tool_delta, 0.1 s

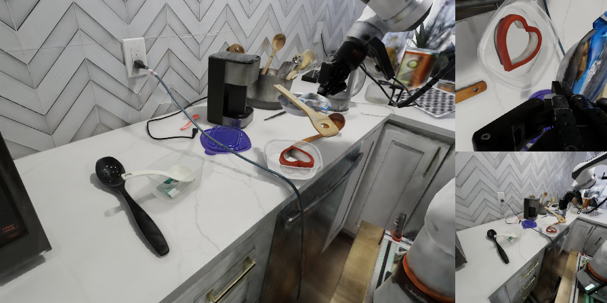R 273 256 724, -53 79 -31, -67 -62 -41, 3. Camera 462, 3 53 85, 100 -5 0

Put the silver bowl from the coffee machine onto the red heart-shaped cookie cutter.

R510506502498502499498
